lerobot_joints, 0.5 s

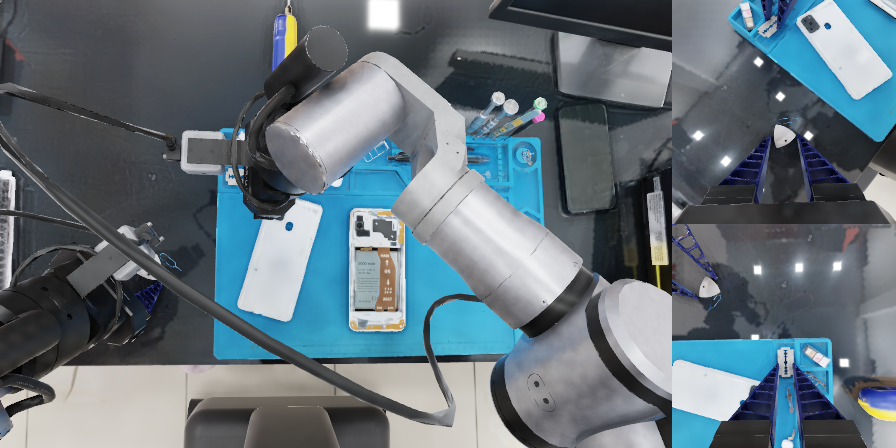R joints -69 -14 57 -49 -73 65 -139, 431 54 20, -1 41 -91, 100 1 -1, 21. L joints -27 70 -59 -119 39 39 71, 305 178 9, 33 -37 -87, -75 -67 0, 42. Camera 301 11 693, 10 -11 -99, 1 -99 11
{"right_j1.pos": -69.2, "right_j2.pos": -14.0, "right_j3.pos": 56.6, "right_j4.pos": -49.4, "right_j5.pos": -72.7, "right_j6.pos": 64.8, "right_j7.pos": -139.1, "right_grip.pos": 20, "left_j1.pos": -27.1, "left_j2.pos": 70.0, "left_j3.pos": -59.4, "left_j4.pos": -119.2, "left_j5.pos": 38.8, "left_j6.pos": 39.4, "left_j7.pos": 70.5, "left_grip.pos": 40}

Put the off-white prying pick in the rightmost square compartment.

{"right_j1.pos": -69.4, "right_j2.pos": -14.1, "right_j3.pos": 56.6, "right_j4.pos": -49.3, "right_j5.pos": -72.8, "right_j6.pos": 64.9, "right_j7.pos": -139.2, "right_grip.pos": 25, "left_j1.pos": -27.0, "left_j2.pos": 69.9, "left_j3.pos": -59.3, "left_j4.pos": -119.1, "left_j5.pos": 39.1, "left_j6.pos": 39.5, "left_j7.pos": 70.3, "left_grip.pos": 29}
